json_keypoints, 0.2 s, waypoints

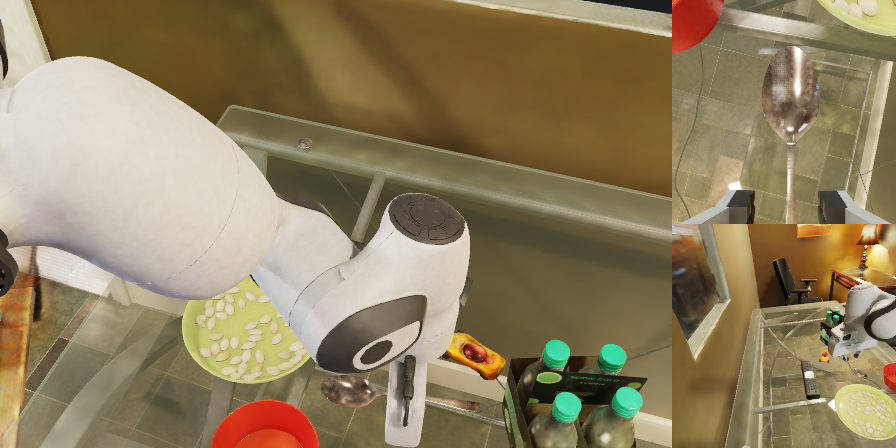R 584 5 49, -1 -1 -100, 31 95 -1, 35. Camera 423 -406 801, 13 66 -74, 98 -19 0
{"arm": {"points": [584.7, 5.6, 168.5, 575.5, -21.6, 48.8, 592.5, 31.2, 48.3]}}

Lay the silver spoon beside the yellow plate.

{"arm": {"points": [584.5, 7.6, 135.7, 575.7, -18.5, 15.8, 592.4, 33.6, 15.7]}}
